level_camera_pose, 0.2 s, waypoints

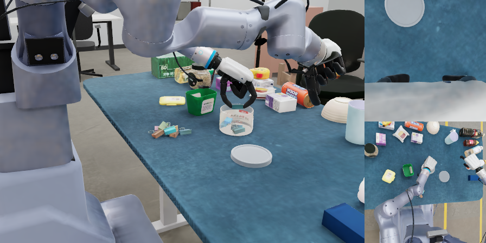R 305 246 750, 1 99 17, 35 -16 92, 51, tips -21 91 123, -37 133 142, -32 79 89, -45 82 71, -59 81 57. L 160 341 950, -1 96 -29, 98 -6 -21, 31, tips -3 95 119, 13 123 144, 18 81 91, 33 83 75, 50 82 65. Camera 413, 0 38 93, 100 0 0
R576561437501599517535484592051t500500500i500500500m500500500r500500500l500500500 L540585488499596471598494479031t500500500i500500500m500500500r500500500l500500500

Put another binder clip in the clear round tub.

R574563439501599517535484592059t500501499i500499500 L540586488499596471598494479057t500499501i500503501
